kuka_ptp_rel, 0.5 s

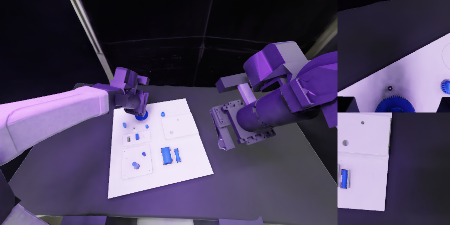R joints 11 81 82 -74 -1 -5, 248 -200 185, 28 8 -96, 29 -96 1, 74. L joints -17 111 79 -22 0 0, 441 115 49, 56 -17 -81, -29 -96 0, 30. Camera 121 -17 510, 57 0 -82, 1 -100 0

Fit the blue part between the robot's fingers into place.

L: PTP_REL {A1 0.10, A2 0.01, A3 -0.15, A4 0.18, A5 0.11, A6 0.09}
L: GRIP(0.0)
